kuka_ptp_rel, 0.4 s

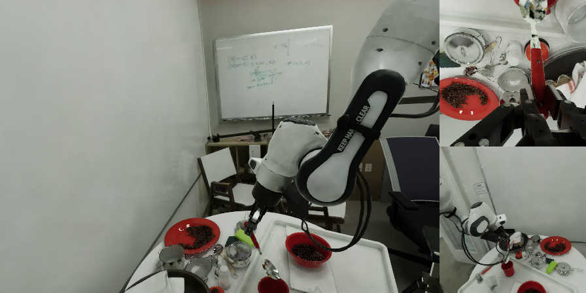R joints 4 29 2 -125 -2 177 0, 643 80 267, 38 6 -92, -16 99 0, 17. Camera 403 565 661, 54 -80 -25, -84 -54 -7

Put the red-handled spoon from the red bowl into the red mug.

PTP_REL {A1 1.73, A2 -0.03, A3 -1.00, A4 -0.58, A5 -0.01, A6 1.64, A7 0.78}
GRIP(0.2)
